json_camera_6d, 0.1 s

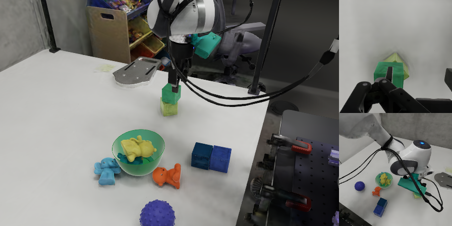R 35 -92 957, -3 80 60, -42 53 -74, 76. Camera 640, 0 -81 -59
{"arm": {"position": [0.035, -0.092, 0.957], "rotation": [0.908, 0.272, -0.318, -0.418, 0.531, -0.737], "gripper": 0.076}}

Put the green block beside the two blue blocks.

{"arm": {"position": [0.026, -0.104, 0.983], "rotation": [0.894, 0.260, -0.365, -0.449, 0.522, -0.725], "gripper": 0.077}}
